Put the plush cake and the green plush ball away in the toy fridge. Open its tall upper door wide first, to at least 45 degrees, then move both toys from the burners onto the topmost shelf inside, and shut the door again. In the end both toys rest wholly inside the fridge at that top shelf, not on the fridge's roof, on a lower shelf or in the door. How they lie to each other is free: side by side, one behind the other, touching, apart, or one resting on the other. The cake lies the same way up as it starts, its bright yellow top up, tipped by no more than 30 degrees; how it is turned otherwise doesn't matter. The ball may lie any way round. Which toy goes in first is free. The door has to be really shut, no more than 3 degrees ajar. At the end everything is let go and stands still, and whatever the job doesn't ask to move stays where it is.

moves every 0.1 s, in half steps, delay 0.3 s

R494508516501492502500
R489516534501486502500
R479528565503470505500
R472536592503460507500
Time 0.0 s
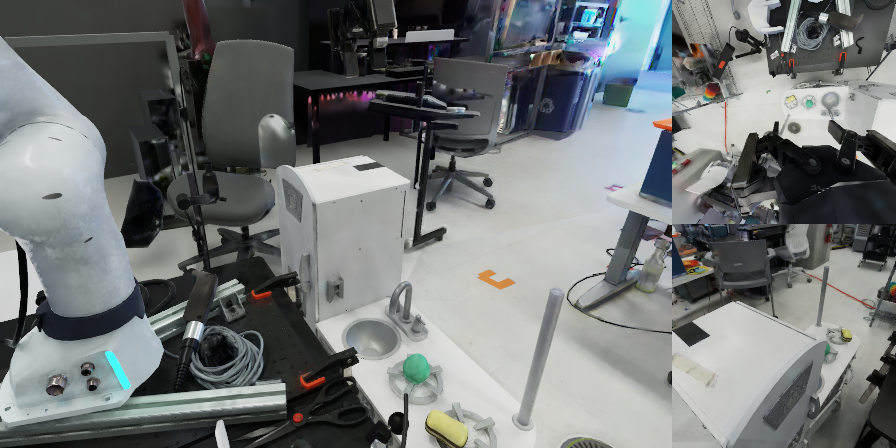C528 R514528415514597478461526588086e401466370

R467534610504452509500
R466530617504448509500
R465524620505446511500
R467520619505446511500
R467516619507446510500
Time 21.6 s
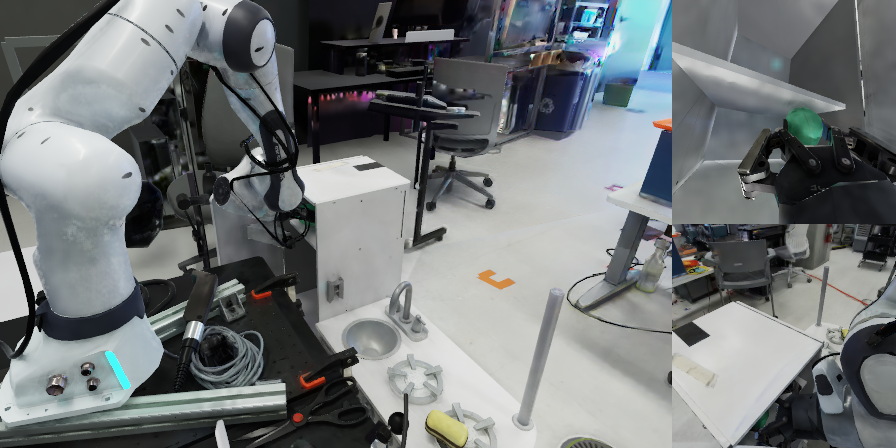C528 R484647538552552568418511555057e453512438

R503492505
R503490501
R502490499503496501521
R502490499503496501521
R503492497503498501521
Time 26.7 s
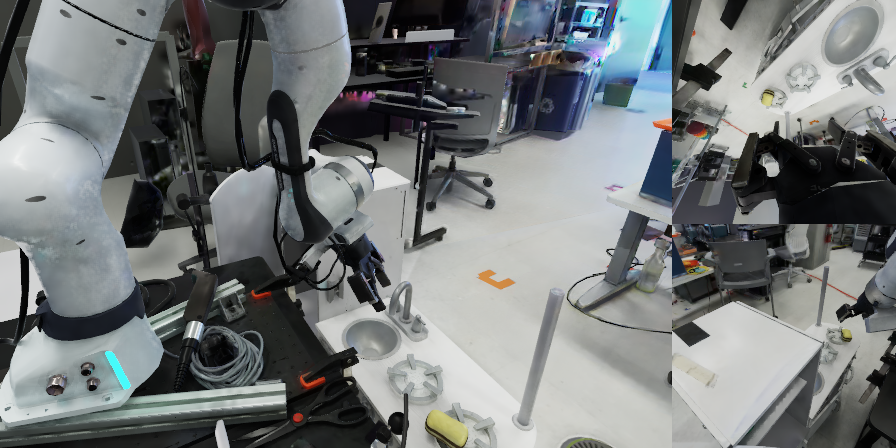C528 R534645427550585483529503596085e472491394

R559640451486548489500
R551644454484544485500
R542624467485534487500
R534606478487526491500
R523572494490516493500e527582520
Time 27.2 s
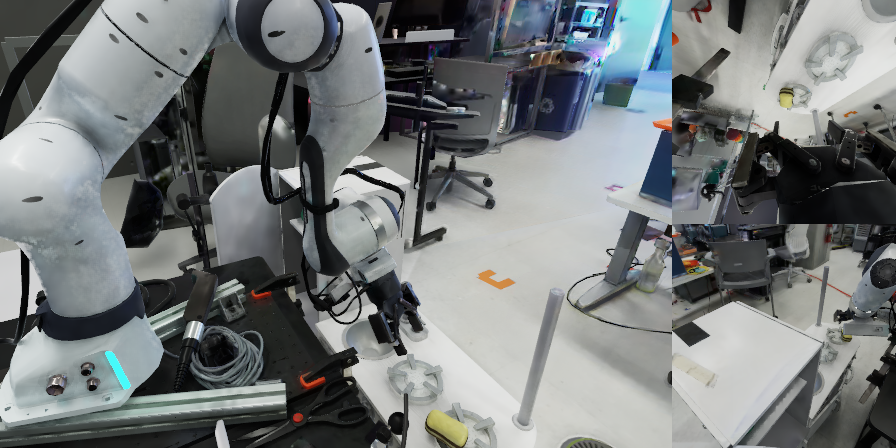C528 R545664412546580462556507582085e484507395

R519544502494510496500
R514526507497506497500
R510516508
R506514508
R503514505
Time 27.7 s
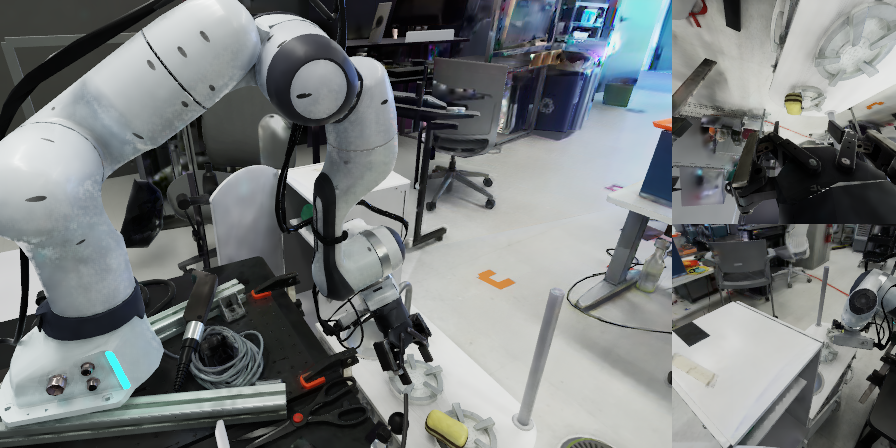C528 R549676409545576454565507576085e490520398

R500516504
R499514503
R501508502
hold
hold
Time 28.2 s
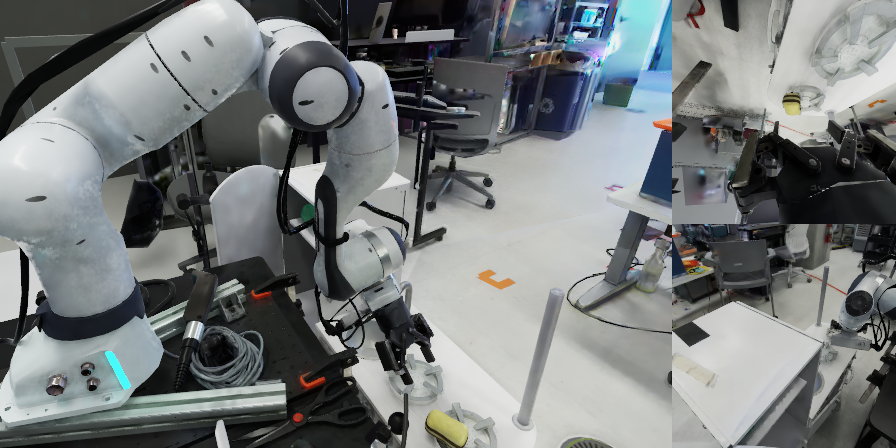C528 R549677410545576453566507575085e490522399

R501496502
R500496500
R498496501
R497496499
R499496498
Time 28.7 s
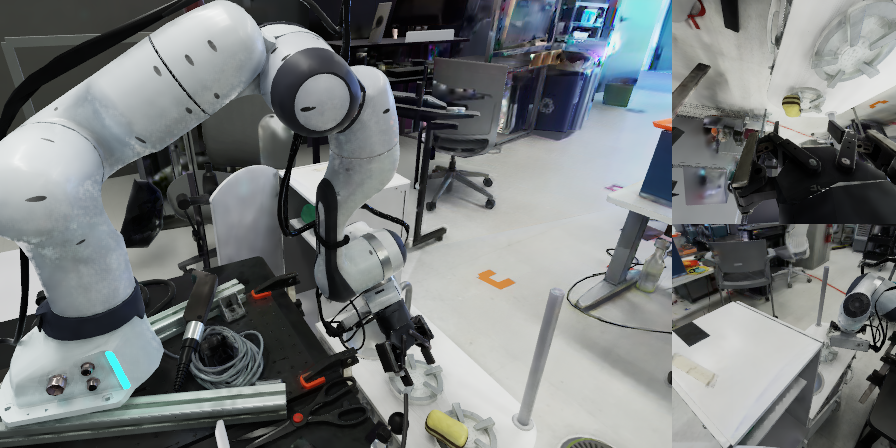C528 R550678410545576452566508575085e490523399

R499496498
R499496498
R499496498
R499496498
R499496498
R499496498
R499496498
R499496498
R499496498
hold
R497498497
R497500497
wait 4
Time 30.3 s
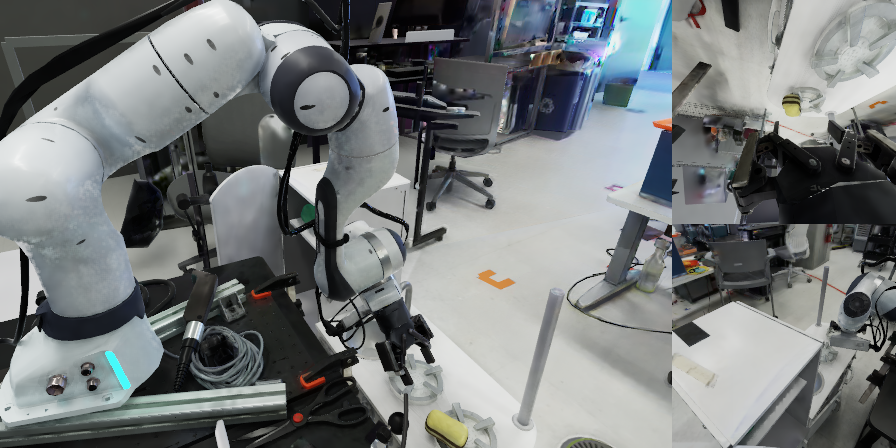C528 R549677410545576452566508575085e490523399

hold
R504518494497506497500
R507536486493510494500
R517568470490516492500
R526600461489520490500
R535614457491518491500
R540616457494516492500
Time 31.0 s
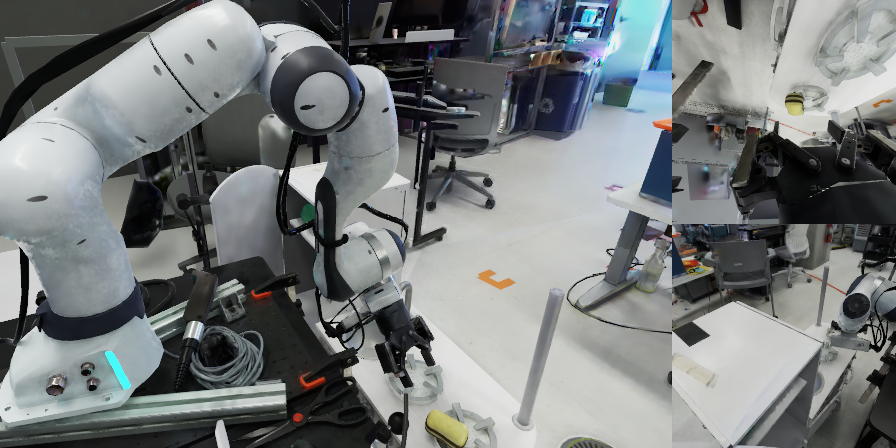C528 R549678407544573448568510572085e491526400

R540600462497510493500
R538584469499508494500
R534568478502506495500
R530556484503504497500
R523546492
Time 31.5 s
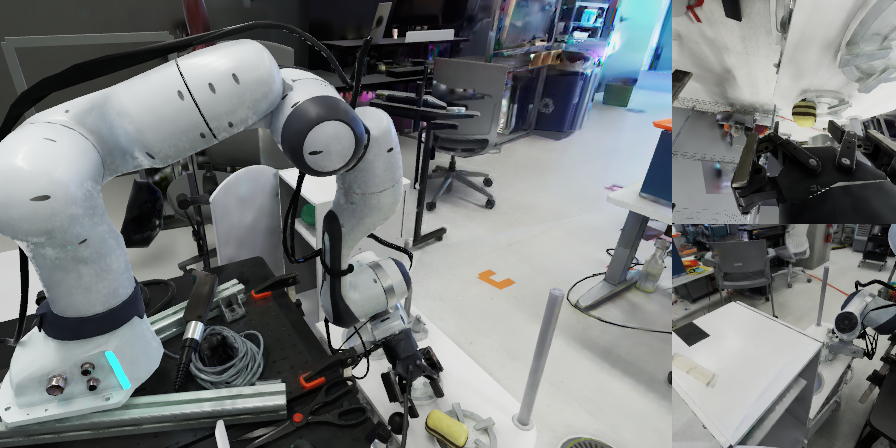C528 R553691399542569441574512567085e493539401

R516538497
R511532499
R507528501
R504528500504502500460
R503526501504500500460
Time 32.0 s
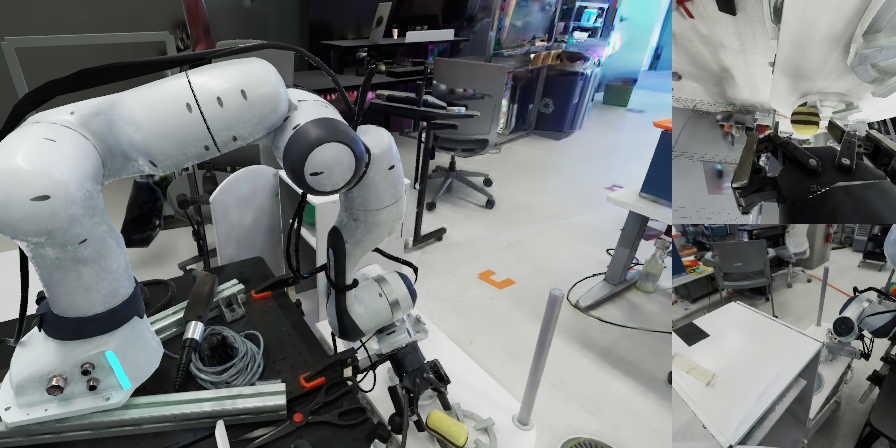C528 R557696396543567440575511565085e493546401

R501520502504500500460
R502512504504500500460
R503504505503500501460
R502498504502500499460
R502496504500498500460
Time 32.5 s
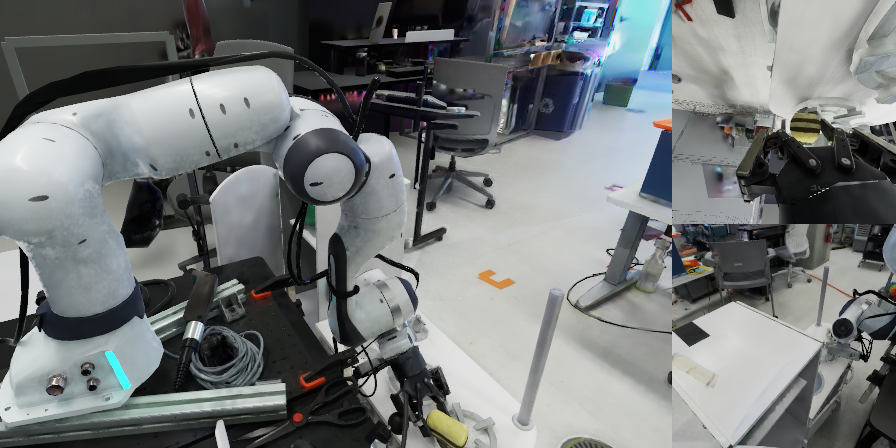C528 R557700395542568440575510565054e494548400

R499498503500498500460
R498498501500500500460
hold
R497498499
R497498499
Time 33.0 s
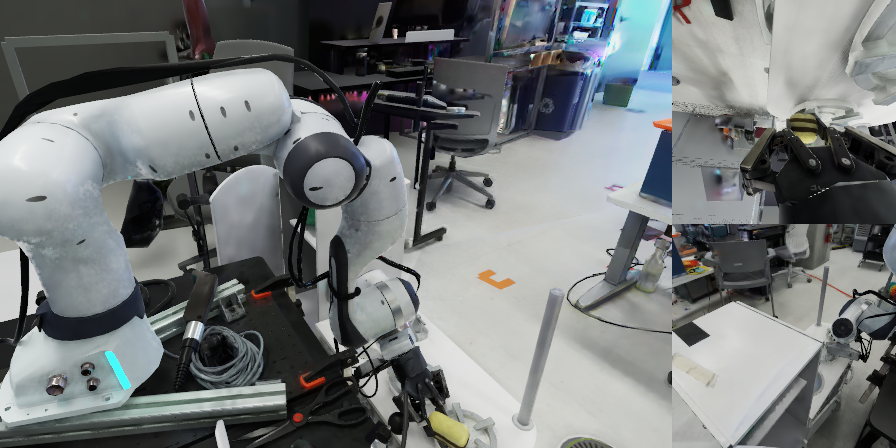C528 R558700396542569441575510565046e494548399

R497498499
R497498499
R497498499
R497498499
R497498499
R497498499
R497498499
R497498499
R497498499
hold
hold
hold
hold
hold
hold
R500496500
R500496500
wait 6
R500482500
R499466503
R497438508501496502490
R495414513501494502490
R486386526504488505490
R476368540505482506490
R464356552507474510490
R459352559505468511490
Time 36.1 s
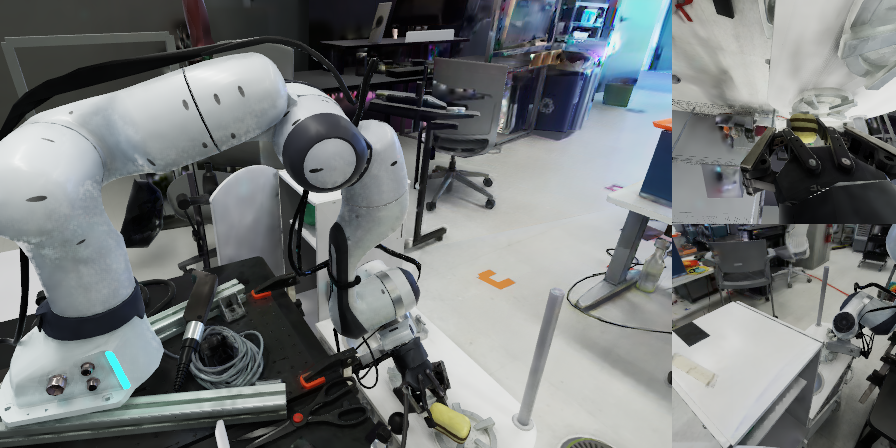C528 R558690398543569442575509566046e493538399

R449356566506464513490
R444362570506460513490
R438370575505458511490
R434376577506456508490
R427386580506454508490
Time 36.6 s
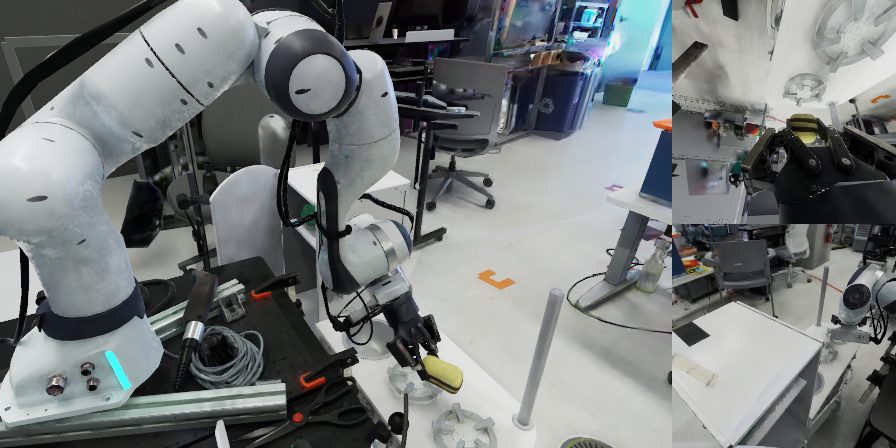C528 R552666410547575453563509577046e487515398

R423392582503454507490
R418402584503454505490
R412408587502452504490
R406418588503452501490
R404426587502452499490
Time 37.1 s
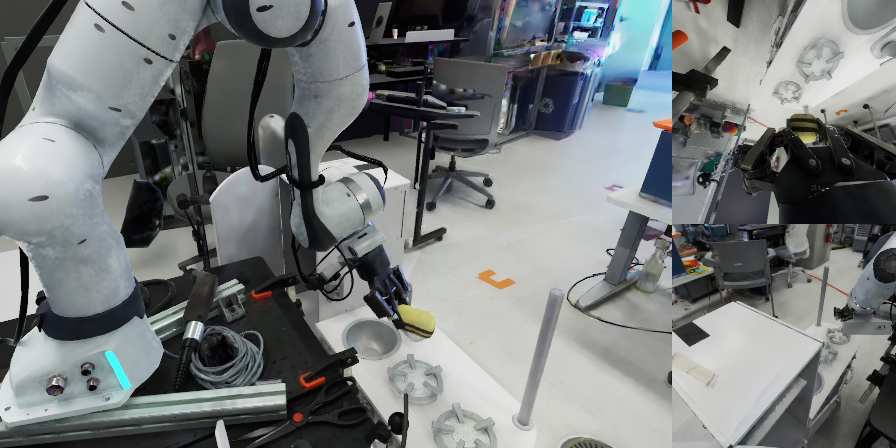C528 R539649425551580468544508589046e476496397

R399436587503450497490
R396442586503450497490
R394450585502450495490
R392456585504452494490
R390462586506452495490
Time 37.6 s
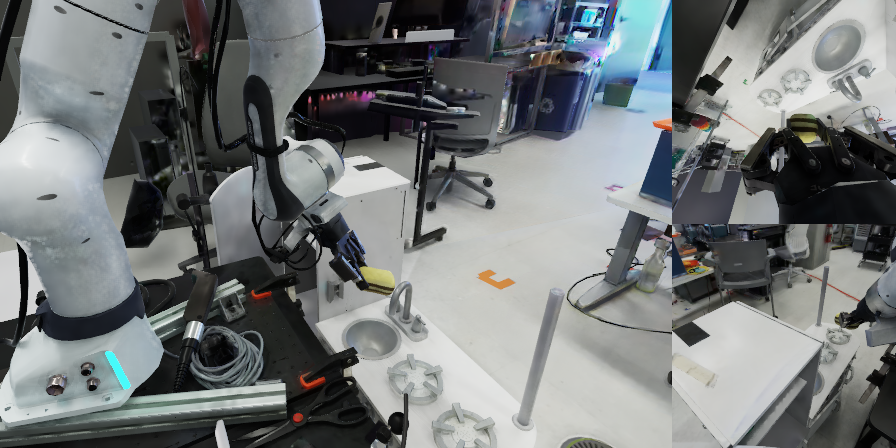C528 R516636444556582487515506599045e462484399

R388468587506450495490
R386476586506450495490
R386482586508448494490
R386490592508446494490
R391496597508446494490
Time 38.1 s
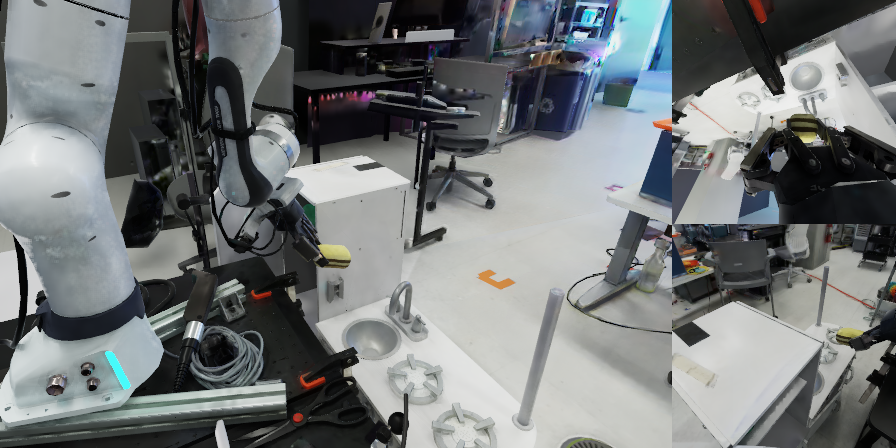C528 R492632458558581505485504599045e452478401

R408504611508446494490
R422514622509448491490
R458528638511454490490e559558552
R487542654513460490490e581580560
R523550659514470491490
